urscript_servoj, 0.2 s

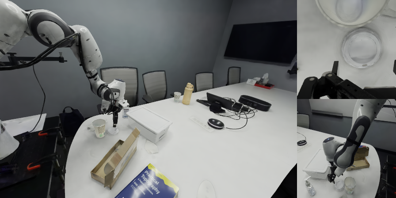R joints -2 47 14 -112 -16 149 36, 533 138 76, -16 3 -99, 25 97 -1, 88. Camera 350 -624 648, 48 77 -42, 86 -50 6
servoj([-0.0423, 0.8250, 0.2432, -1.9568, -0.2770, 2.6090, 0.6196])
rq_move(0)

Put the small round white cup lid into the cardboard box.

servoj([-0.0311, 0.8490, 0.2353, -1.9507, -0.2849, 2.6295, 0.6283])
rq_move(1)
